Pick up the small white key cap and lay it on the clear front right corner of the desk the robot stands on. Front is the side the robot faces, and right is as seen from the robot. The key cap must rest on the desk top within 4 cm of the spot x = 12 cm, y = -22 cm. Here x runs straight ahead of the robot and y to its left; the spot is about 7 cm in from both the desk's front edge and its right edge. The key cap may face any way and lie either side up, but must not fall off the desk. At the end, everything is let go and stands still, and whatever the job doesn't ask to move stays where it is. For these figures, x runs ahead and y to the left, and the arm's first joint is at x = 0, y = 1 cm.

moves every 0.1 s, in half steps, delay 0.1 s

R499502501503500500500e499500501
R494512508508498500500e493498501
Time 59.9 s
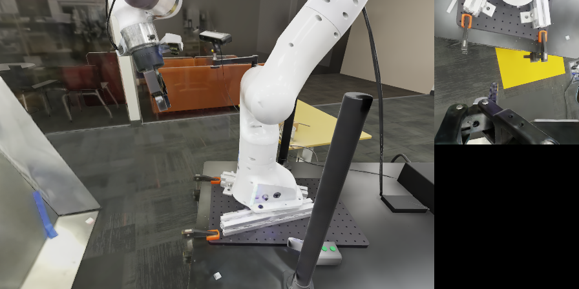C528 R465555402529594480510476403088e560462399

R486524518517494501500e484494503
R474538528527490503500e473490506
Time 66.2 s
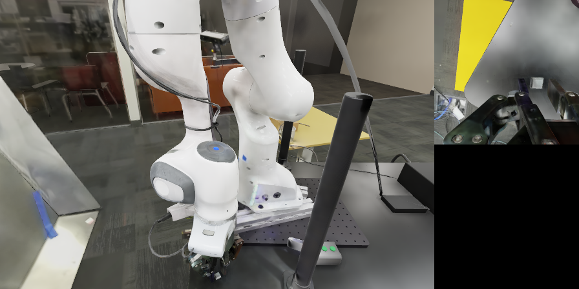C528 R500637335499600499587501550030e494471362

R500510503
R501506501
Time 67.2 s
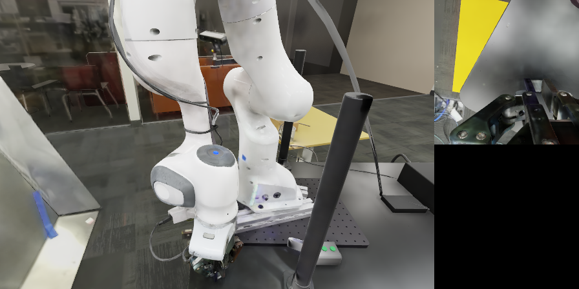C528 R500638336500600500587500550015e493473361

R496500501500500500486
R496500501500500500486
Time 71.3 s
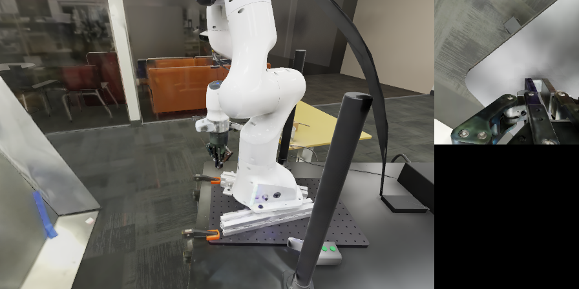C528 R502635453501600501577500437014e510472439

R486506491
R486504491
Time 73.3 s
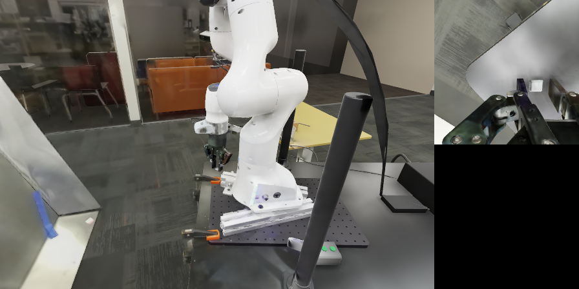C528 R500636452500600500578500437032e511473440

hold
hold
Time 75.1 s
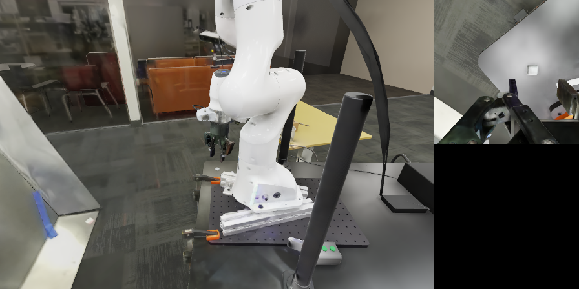C528 R500624452493600502577506437050e515465429

hold
hold
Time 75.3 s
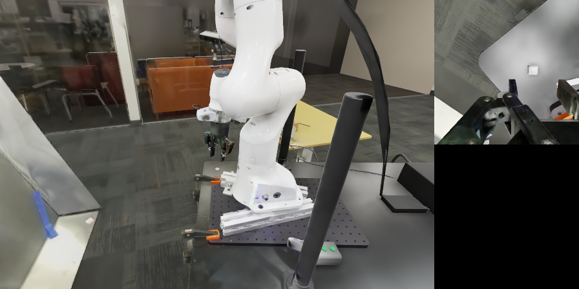C528 R500623452493600502577507437050e516465429

hold
hold
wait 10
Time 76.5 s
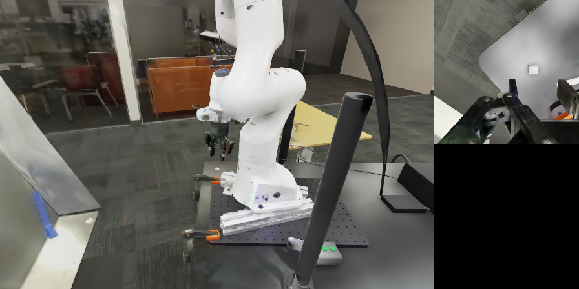C528 R500623452493600502577507437050e516465429

done
